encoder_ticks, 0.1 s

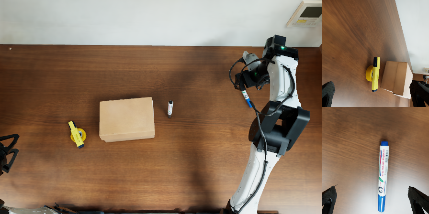R joints -16 142 132 -71 -8 -34, 509 -377 77, 21 8 -97, 30 -95 -2, 84. L joints 68 97 56 -53 60 20, 235 446 124, 79 -36 -49, 34 -41 85, 85. Camera 44 -31 835, 43 0 -90, 1 -100 1
1863,3663,3555,1245,1958,1662,84,2822,3153,2687,1449,2729,2276,85

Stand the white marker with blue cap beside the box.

1856,3663,3569,1251,1973,1651,85,2822,3153,2687,1449,2729,2276,85
